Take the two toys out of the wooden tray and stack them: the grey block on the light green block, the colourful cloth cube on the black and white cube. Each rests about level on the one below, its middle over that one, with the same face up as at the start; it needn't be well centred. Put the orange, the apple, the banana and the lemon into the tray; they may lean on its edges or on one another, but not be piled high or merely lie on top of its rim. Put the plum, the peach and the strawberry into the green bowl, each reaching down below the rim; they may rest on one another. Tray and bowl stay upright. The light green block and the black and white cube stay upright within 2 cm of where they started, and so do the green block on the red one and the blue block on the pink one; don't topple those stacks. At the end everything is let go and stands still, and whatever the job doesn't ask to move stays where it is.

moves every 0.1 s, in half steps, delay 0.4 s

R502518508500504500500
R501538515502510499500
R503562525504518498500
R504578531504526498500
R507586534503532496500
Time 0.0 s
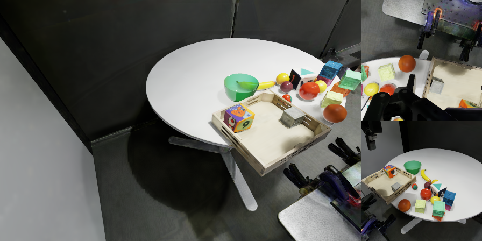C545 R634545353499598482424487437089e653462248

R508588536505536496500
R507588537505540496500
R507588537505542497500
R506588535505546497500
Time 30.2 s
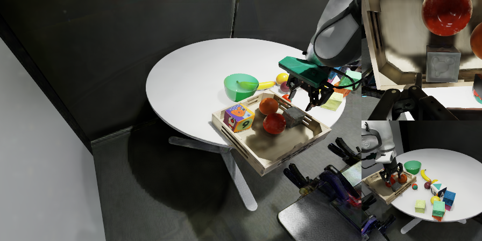C545 R596616373500600500462500593072e617463303

R503554501
R501546506
R501538506
R501532506
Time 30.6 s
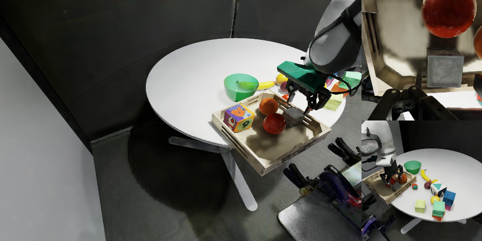C545 R596621373500600501463499593072e615465305

R501522506
R501520506
R501520506
R500522504
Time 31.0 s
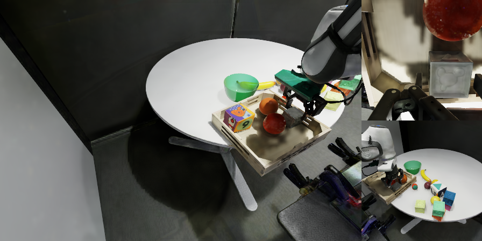C545 R596628372501600500463500593072e611468310

R500522504
R502516504
R502512504
R502508504
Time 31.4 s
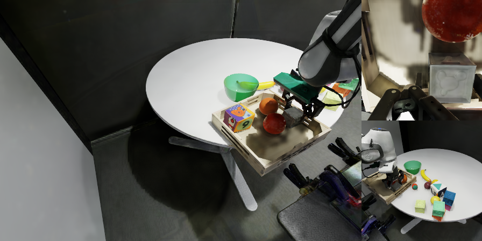C545 R596630373501600500463500593072e610470312

R500504504
R502504504
R502504504
R502504504498496501460
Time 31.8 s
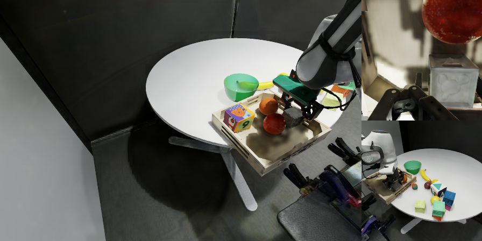C545 R596632373501600500463500593072e609471314

R501502502500498500460
R501502502500498500460
R500500500500500500460
R500500500500500500460
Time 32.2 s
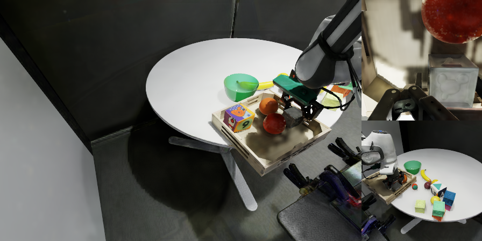C545 R596632373500600500463500593070e609471314

R500500500500500500460
R500500500500500500460
R500476500500500500460
R500454500
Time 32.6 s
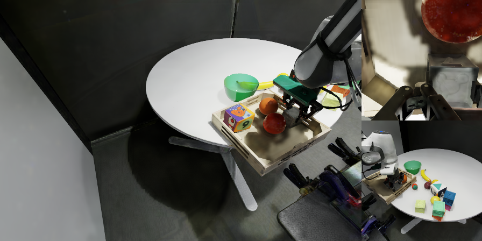C545 R596632373500600500462500592049e609472314

R499412498
R500372496
R514358498498498501490
R531362496497498504490
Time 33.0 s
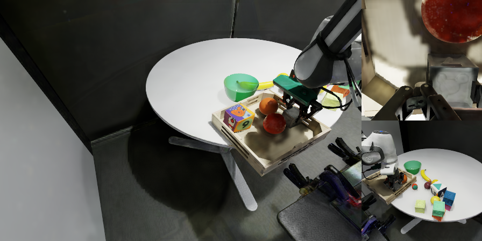C545 R596632374500600500462500592049e610471313

R558394497497492504490
R578428496496488502490
R586458499496480500490
R590476503496474500490
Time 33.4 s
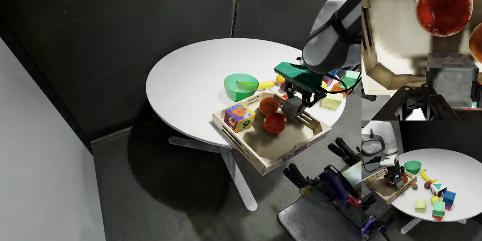C545 R597617378501600502458499591049e615465305

R593486509496468500490
R591488514496466500490
R588492518496466500490
R586494521496466500490
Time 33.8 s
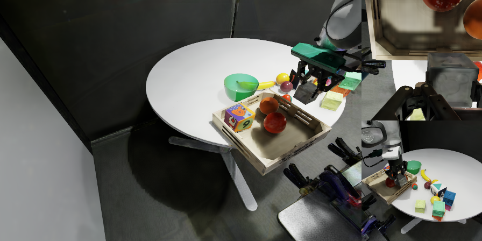C545 R606609381500600502453498588049e624461300

R584500527496466500490
R584506528495466498490
R585514530495468498490
R585520530495470498490
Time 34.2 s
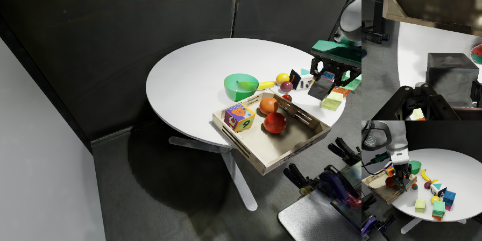C545 R620608385500600502439498579049e627461301

R560516520495478498490
R551522518493482499490
R538522515493486499490
R534524515494486501490
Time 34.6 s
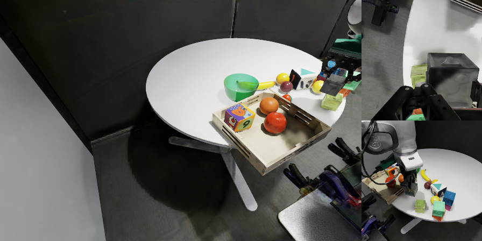C545 R635609390499600503425498566049e628463305

R528528511496490500490
R520528508496494500490
R514526507
R508522507
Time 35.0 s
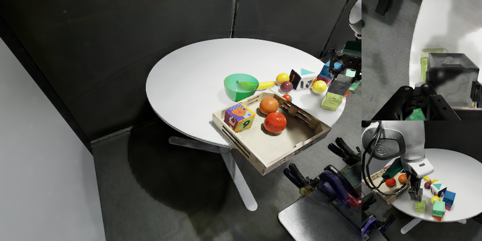C545 R642612393500600502420499560049e628465310

R505516506
R505514506
R503514505
R502516504
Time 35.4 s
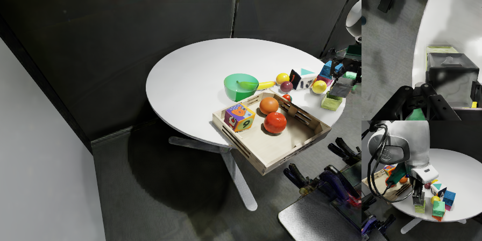C545 R645616394500600500418500557049e627467315

R502514504
R502510504
R502504504
R502500504
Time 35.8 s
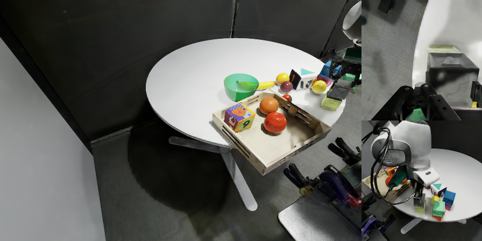C545 R646618394500600499418500557049e626469317

R502498504
R502498504
hold
R501498502500498500521
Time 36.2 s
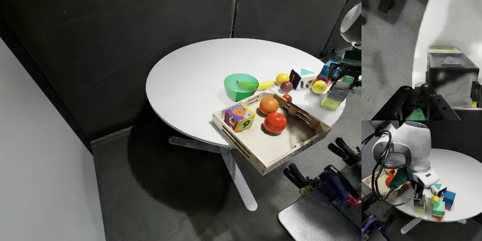C545 R646620394500600499418500557049e626470318

R500498500500498500521
R500498500500498500521
R499498498500500500515
R499498498500500500506
hold
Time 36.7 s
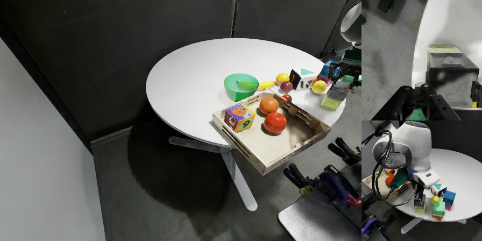C545 R646620395500600500418500557052e626470318

hold
R499478498
R499456498
R498422501
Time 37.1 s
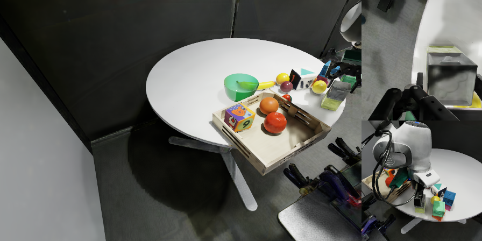C545 R646620395500600500418500557070e626469318

R497394499
R488408512499490494500
R481434525500478487500
R478472528500470478500
R481502529500466473500
R486518531501464471500
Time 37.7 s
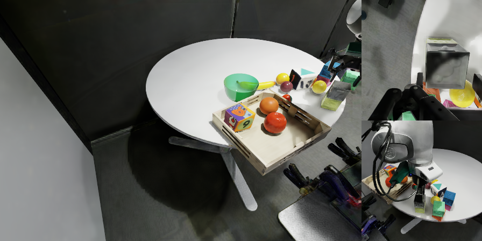C545 R647612397501600501416500555070e627467314

R495526536504462467500
R501528539504462467500
R500530542506462466500
R500528542507464468500
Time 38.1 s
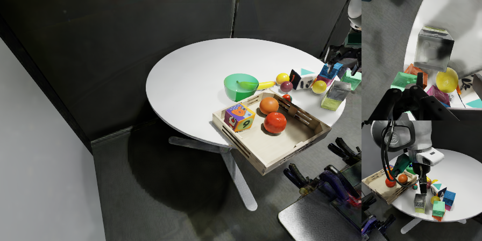C545 R643606402510599505408508537070e626466311

R500526542508466470500
R501522535506474475500
R502518532505480478500
R505514529505486482500
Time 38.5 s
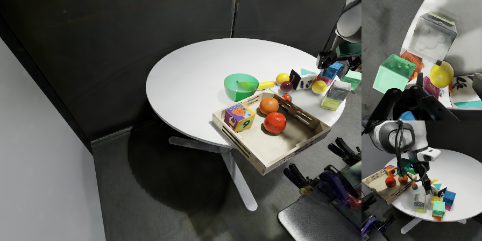C545 R641610407522597511404520517070e621469315

R504510527504488485500
R504510527505490487500
R503508525505490487500
R503508525505490487500
